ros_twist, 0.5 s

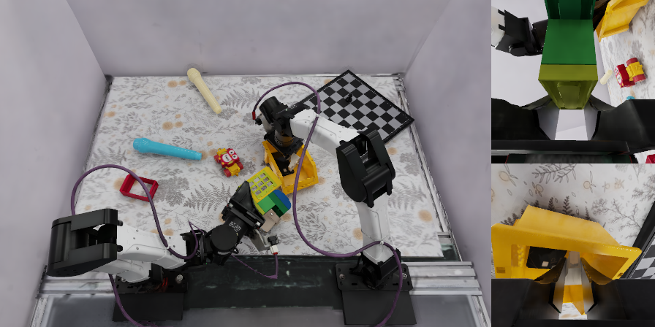R 382 -101 44, 30 -3 -95, 63 -74 22, 20. L 195 42 172, 84 -53 -13, 2 27 -96, 32. Camera -174 35 950, 50 1 -87, -1 -100 -1

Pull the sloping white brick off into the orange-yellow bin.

right_twist: {linear: {x: -0.001, y: -0.002, z: 0.008}, angular: {x: 0.00, y: 0.00, z: 0.00}}
right_gripper: {position: 0.031}
left_twist: {linear: {x: 0.000, y: 0.000, z: 0.000}, angular: {x: 0.00, y: 0.00, z: 0.00}}
left_gripper: {position: 0.000}
